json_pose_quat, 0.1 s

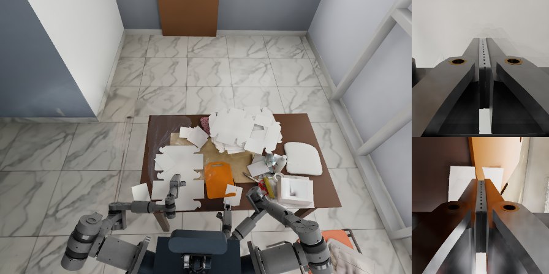R 315 -148 29, 90 -8 -43, 43 -4 90, 0. L 460 147 31, 69 -1 -72, -72 0 -69, 0. Camera -115 -5 1318, 56 0 -83, 3 -100 3
{"right": {"position": [0.315, -0.148, 0.029], "rotation": [0.394, 0.626, 0.570, 0.358], "gripper": 0.000}, "left": {"position": [0.460, 0.147, 0.031], "rotation": [0.263, -0.654, 0.658, -0.266], "gripper": 0.000}}

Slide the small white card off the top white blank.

{"right": {"position": [0.315, -0.149, 0.020], "rotation": [0.394, 0.625, 0.572, 0.357]}, "left": {"position": [0.460, 0.149, 0.023], "rotation": [0.264, -0.655, 0.657, -0.265]}}
